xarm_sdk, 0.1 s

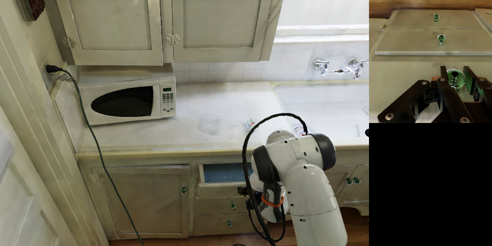R 485 -282 -143, 29 -18 -94, 53 85 1, 28. Camera 25 421 1064, 59 -42 -69, -58 -81 0
arm.set_servo_cartesian([485.4, -281.5, -143.1, 179.6, 20.0, 147.7])
arm.set_gripper_position(270)

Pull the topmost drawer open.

arm.set_servo_cartesian([445.7, -258.2, -141.9, 179.9, 17.9, 147.4])
arm.set_gripper_position(2)
